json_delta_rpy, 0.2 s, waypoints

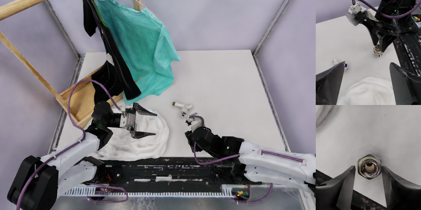R 152 -124 59, 60 34 -73, 50 -86 1, 43. L 170 56 204, -6 -100 -1, -97 7 -24, 72. Camera -110 13 856, 49 3 -87, 1 -100 -3

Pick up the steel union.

{"right": {"grip": 0.00}, "left": {"position": {"x": 0.0, "y": 0.0, "z": 0.1}, "rotation": {"roll": -0.1, "pitch": -0.1, "yaw": 0.0}}}
